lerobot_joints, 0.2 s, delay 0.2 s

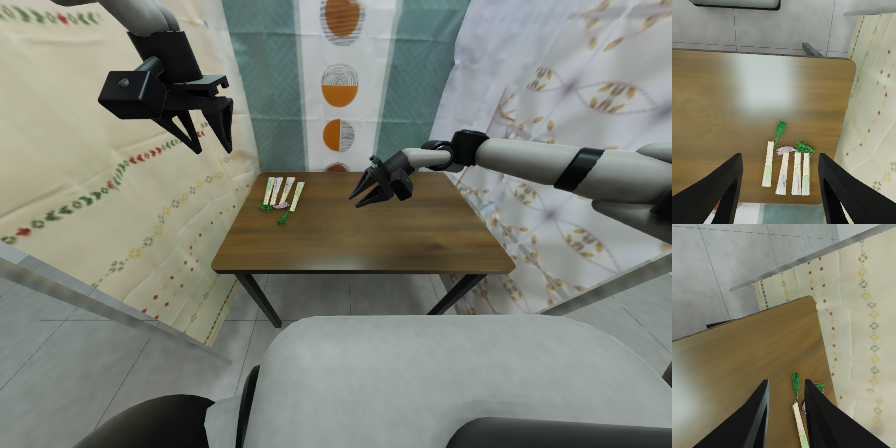R joints -60 53 -57 -104 5 -50 -52, 409 8 259, -21 77 -60, 26 64 72, 23. L joints -119 55 -101 -67 37 -89 -99, 380 266 398, 1 0 -100, -4 100 0, 49. Torso joints 552. Base. Camera 63 58 533, 70 0 -72, -1 -100 0
{"right_j1.pos": -60.3, "right_j2.pos": 53.0, "right_j3.pos": -57.3, "right_j4.pos": -104.1, "right_j5.pos": 4.7, "right_j6.pos": -50.1, "right_j7.pos": -51.9, "right_grip.pos": 26, "left_j1.pos": -119.4, "left_j2.pos": 55.4, "left_j3.pos": -101.0, "left_j4.pos": -66.8, "left_j5.pos": 37.1, "left_j6.pos": -89.2, "left_j7.pos": -99.4, "left_grip.pos": 55, "t1.pos": 552.1, "forward.pos": 0.0, "left.pos": 0.0, "turn_left.pos": 0.0}

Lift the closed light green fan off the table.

{"right_j1.pos": -60.3, "right_j2.pos": 53.1, "right_j3.pos": -57.4, "right_j4.pos": -104.2, "right_j5.pos": 4.7, "right_j6.pos": -50.1, "right_j7.pos": -51.9, "right_grip.pos": 26, "left_j1.pos": -119.4, "left_j2.pos": 55.4, "left_j3.pos": -101.0, "left_j4.pos": -66.8, "left_j5.pos": 37.2, "left_j6.pos": -89.2, "left_j7.pos": -99.4, "left_grip.pos": 56, "t1.pos": 552.1, "forward.pos": 19.5, "left.pos": 2.4, "turn_left.pos": 0.0}
